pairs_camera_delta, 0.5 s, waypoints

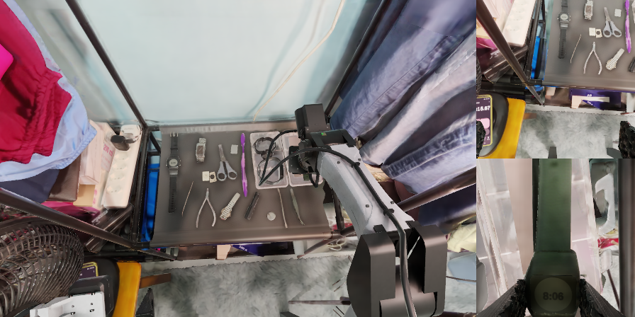R 186 16 754, 14 15 98, 99 2 -15, 38. L -177 209 404, -8 -32 94, 99 -10 5, 94. Camera 754, 0 -41 -91

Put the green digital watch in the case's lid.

R: position x=+7 y=+2 z=+24 rotation rx=+0.9 ry=-1.1 rz=+0.3 grip=-12 | L: position x=+0 y=+0 z=+0 rotation rx=+0.0 ry=-0.1 rz=+0.0
